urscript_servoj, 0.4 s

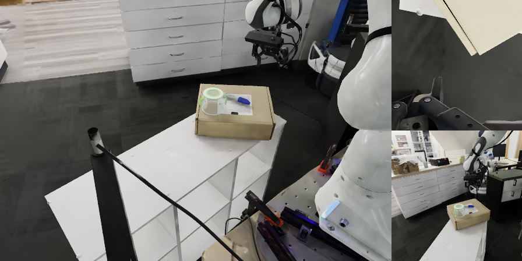R joints -27 43 -3 -97 -4 138 48, 565 -345 172, -9 -5 -99, 96 26 -10, 87. Camera -82 502 769, 59 -43 -68, -59 -81 0
servoj([-0.4682, 0.7441, -0.0587, -1.6905, -0.0687, 2.4040, 0.8416])
rq_move(1)

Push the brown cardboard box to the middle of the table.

servoj([-0.5844, 0.8488, 0.0161, -1.6941, -0.0012, 2.5650, 0.7166])
rq_move(0)
